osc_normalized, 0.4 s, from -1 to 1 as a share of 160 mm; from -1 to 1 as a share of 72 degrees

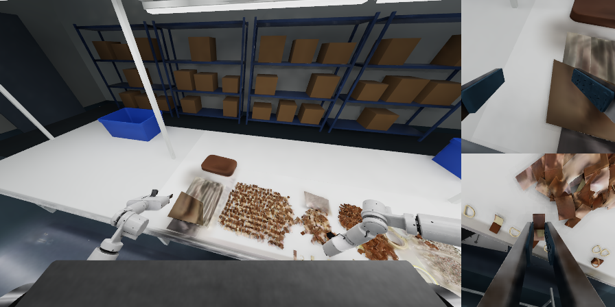R 248 -488 48, 1 1 -100, 26 -97 0, 14. L 509 416 129, 73 2 -69, 0 -100 -3, 94. Base. Camera 59 1 830, 78 0 -63, 0 -100 0

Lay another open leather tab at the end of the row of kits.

[-0.338, -0.516, -0.098, -0.008, 0.003, -0.412, 0.84, 0.000, 0.000, 0.000, 0.000, 0.000, 0.000, -1.00, 0.000, 0.000, -0.004]
